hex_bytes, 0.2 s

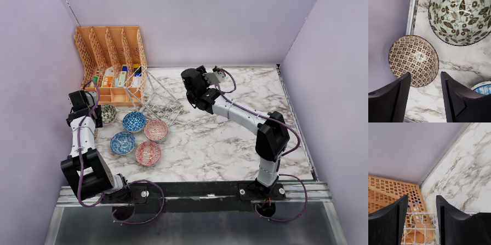R 43 683 634, 16 27 95, 57 76 -31, 43. L -426 812 456, -34 79 51, 94 25 23, 47. Camera 941, 0 87 50, 100 0 0

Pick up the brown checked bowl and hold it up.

8027F48007FD8098068B58008008008008008007FC
